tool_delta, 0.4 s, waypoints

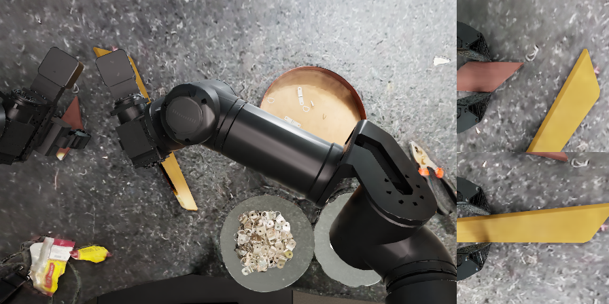R -80 862 72, -3 100 9, 92 -1 40, 42. L -236 860 84, 7 99 12, 85 0 -53, 46. Camera 873, 8 100 4, 100 -8 0

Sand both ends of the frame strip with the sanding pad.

R510512466498507496458 L507504484492502501454
